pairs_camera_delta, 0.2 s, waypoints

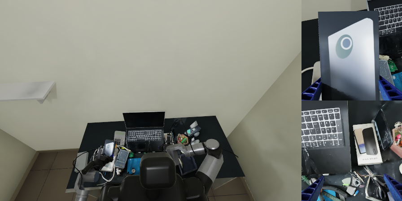R 143 405 1171, -4 6 100, 100 2 4, 102. L -367 451 1128, 17 -21 96, 98 14 -14, 88. Camera 1313, -2 -68 -73

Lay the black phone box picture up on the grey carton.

R: position x=+25 y=+19 z=+19 rotation rx=+1.6 ry=+0.0 rz=-2.9 grip=+1 | L: position x=-37 y=+6 z=-1 rotation rx=-4.1 ry=-2.2 rz=-2.0 grip=-14
